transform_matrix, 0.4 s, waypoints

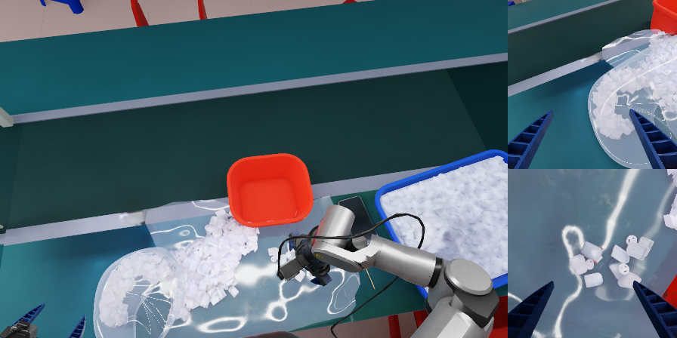R 301 -210 63, -4 14 -99, 92 40 2, 102. L 251 418 207, 76 -31 -57, -40 -92 -4, 102. Camera 142 -36 1115, 42 -7 -90, -16 -99 0
right matrix: -0.399 0.916 -0.037 0.301 0.905 0.400 0.144 -0.210 0.147 0.024 -0.989 0.063; gripper: 0.102
left matrix: 0.510 -0.399 0.762 0.251 -0.261 -0.916 -0.305 0.418 0.820 -0.043 -0.571 0.207; gripper: 0.102

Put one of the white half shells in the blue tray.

right matrix: -0.568 0.823 0.000 0.309 0.823 0.568 -0.004 -0.220 -0.003 -0.002 -1.000 0.054
